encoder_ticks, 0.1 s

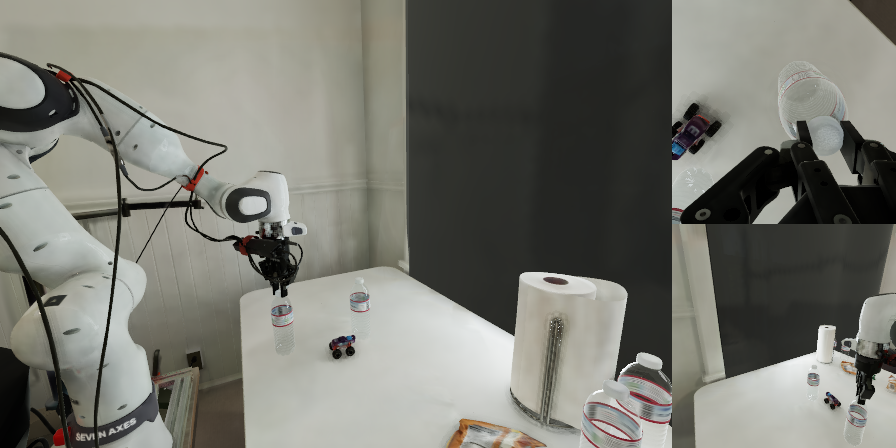R joints -3 -25 33 -152 17 129 -19, 343 194 194, -2 1 -100, -59 81 2, 28. Camera 228 -561 533, 37 91 -19, 92 -38 -5
2009,1764,2419,323,2242,3521,1826,28

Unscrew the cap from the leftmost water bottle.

2058,1784,2377,319,2205,3536,1572,0
